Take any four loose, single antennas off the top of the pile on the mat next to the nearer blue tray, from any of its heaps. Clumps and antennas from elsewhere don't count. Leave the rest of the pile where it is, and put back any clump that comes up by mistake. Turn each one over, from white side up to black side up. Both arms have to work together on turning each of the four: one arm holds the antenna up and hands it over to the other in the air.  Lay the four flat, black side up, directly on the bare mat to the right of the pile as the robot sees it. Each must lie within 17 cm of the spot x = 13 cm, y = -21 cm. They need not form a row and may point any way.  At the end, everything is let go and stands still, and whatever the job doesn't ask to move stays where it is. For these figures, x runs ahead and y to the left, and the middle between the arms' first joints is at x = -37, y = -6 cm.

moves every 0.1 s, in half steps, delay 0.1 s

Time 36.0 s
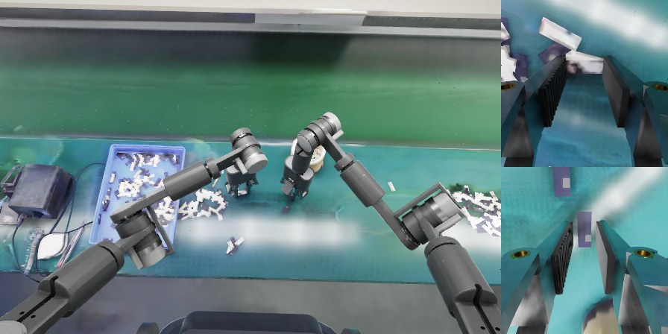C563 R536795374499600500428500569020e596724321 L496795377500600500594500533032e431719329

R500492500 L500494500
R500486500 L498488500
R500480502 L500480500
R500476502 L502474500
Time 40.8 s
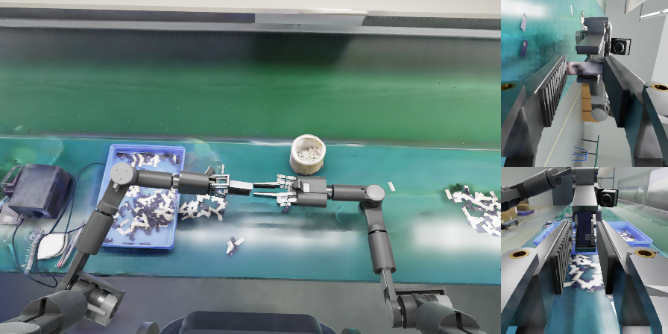C563 R504762365400499504504500600020e595762281 L502762365598517496517402499032e389759294

R484500501
R480500502
R486500499500498500480
R494500498500498500480
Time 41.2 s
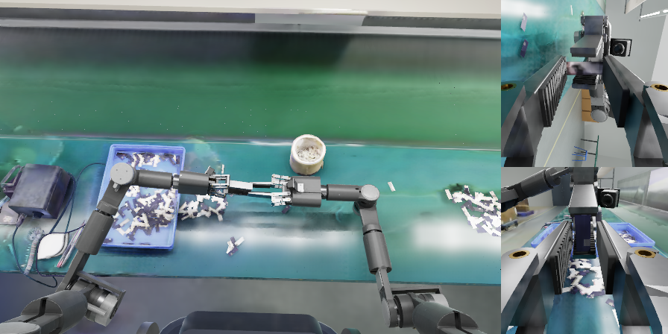C563 R501762365400499504504501600016e593762281 L502762365598517496517402499032e389759294

R498500500500500500490
R500500500500500500491
R500500500500500500491
R498500500500500500491
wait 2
L500500500500500500514
L500500500500500500510
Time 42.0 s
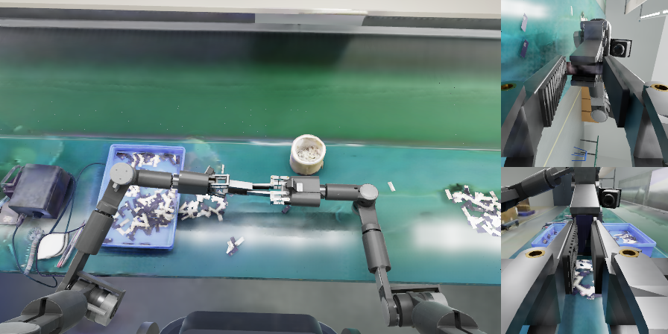C563 R500762365400499504504500600010e593762282 L502762366598517496517402499032e389759294

R504500500 L490498501500500500510
R508500501 L482496501
R516502499507500487491 L478502504501500512500
R524506496512500475491 L478506506502500522500
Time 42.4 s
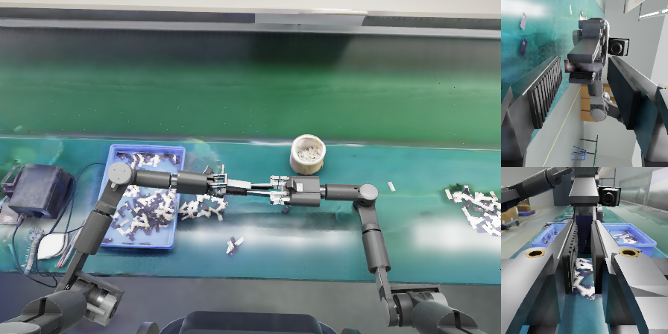C563 R501762365400501503503500600010e594762282 L500761366598518496518402500040e388758294

R530508496516500471491 L483508509504502526500
R528510494516498471491 L485512511504502526500
R525512492516496471491 L487514513504500526500
R525512492516496471491 L489514513504500524500
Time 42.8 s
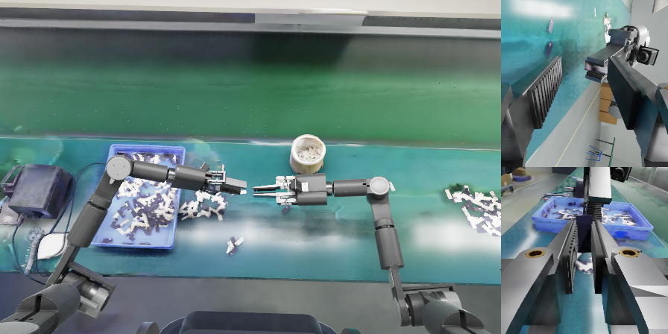C563 R505764364402518503502491600010e600761282 L497763367594533496533406499040e384755299

R525512492514496471491 L491514513504502524500
R523514492514494471491 L493514515504502526500
R523514492514494471491 L493514515504502526500
R523512492514494471491 L495514514502502524500
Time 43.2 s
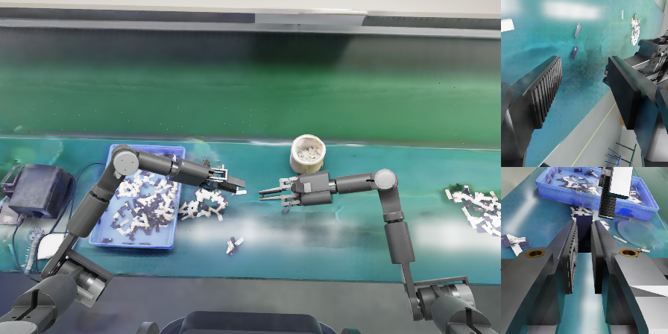C563 R510767362409540503494480598010e608759285 L495768370585552497552415497040e383749307

R523514492514492471491 L495514514502500524500
R521514492514492471491 L495514514504502526500
R521512490512490471491 L495514512504502526500
R519512490512490471491 L497514514504502524500
